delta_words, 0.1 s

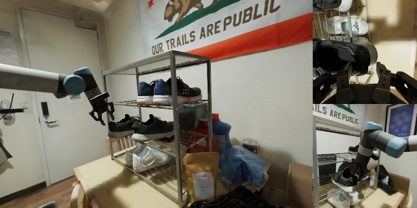R -289 167 784, 27 94 22, -73 35 -59, 47. Camera 506, -1 12 99, 100 7 0

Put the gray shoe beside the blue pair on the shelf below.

R left 12 up 18 near 10 tipaway 1 tipright 1 open 21
